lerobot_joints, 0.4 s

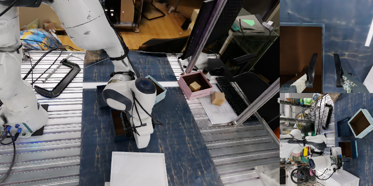R joints 7 16 -23 -141 12 155 12, 460 -154 58, 1 0 -100, 11 -99 1, 28. Camera 317 -508 773, 22 63 -74, 97 -17 15
{"j1.pos": 7.2, "j2.pos": 15.8, "j3.pos": -23.5, "j4.pos": -140.8, "j5.pos": 12.2, "j6.pos": 155.2, "j7.pos": 12.1, "grip.pos": 34}

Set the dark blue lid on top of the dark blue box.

{"j1.pos": 7.3, "j2.pos": 15.1, "j3.pos": -23.6, "j4.pos": -141.3, "j5.pos": 12.0, "j6.pos": 155.0, "j7.pos": 12.1, "grip.pos": 35}
